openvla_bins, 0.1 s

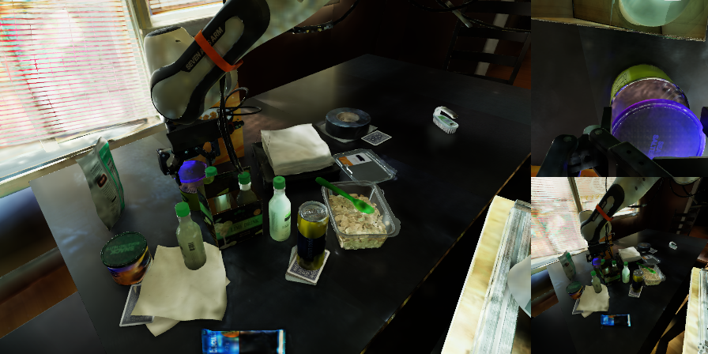R -177 0 795, 4 79 61, -84 36 -41, 81. Camera 560, -4 -80 -60

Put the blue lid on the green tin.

128 128 128 128 128 128 117
